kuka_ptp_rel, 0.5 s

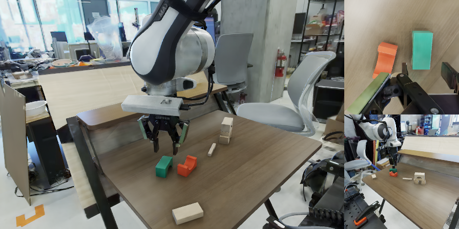R joints 16 46 -4 -93 4 140 64, 665 151 60, -1 0 -100, 81 59 -1, 54. Camera 227 426 369, 77 -53 -37, -58 -81 -4

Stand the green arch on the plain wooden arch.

PTP_REL {A1 0.01, A2 1.95, A3 0.07, A4 0.65, A5 0.22, A6 1.33, A7 1.05}
GRIP(44.5)
